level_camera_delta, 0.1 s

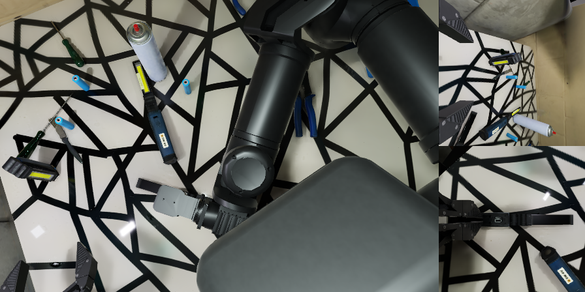R 8 766 -16, -1 100 0, 30 0 95, 8. L -326 652 -86, -25 59 77, 95 1 30, 108. Camera 819, 0 98 18, 100 0 0

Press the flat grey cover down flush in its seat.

R500507500500500500497
